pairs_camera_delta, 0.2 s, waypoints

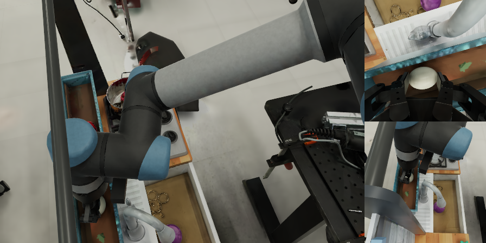R -201 192 703, -9 56 82, 0 82 -57, 45. Camera 952, 0 -55 -84

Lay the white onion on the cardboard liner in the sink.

position x=+2 y=-10 z=-10 rotation rx=-1.5 ry=-4.6 rz=+3.1 grip=-40
